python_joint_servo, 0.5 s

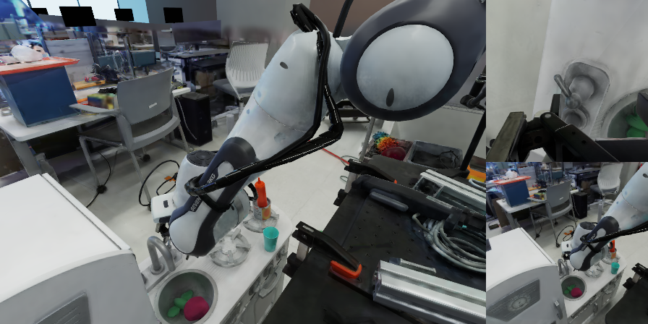R joints 13 95 2 -59 8 173 -103, 695 178 61, 30 13 -95, -90 -28 -32, 76. Camera 239 421 642, 56 -65 -52, -76 -65 0
arm.servo_j([0.222, 1.657, 0.037, -1.035, 0.134, 3.019, -1.797])
arm.gripper.move(0.076)

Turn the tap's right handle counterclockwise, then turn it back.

arm.servo_j([0.240, 1.695, 0.023, -0.957, 0.148, 2.949, -1.747])
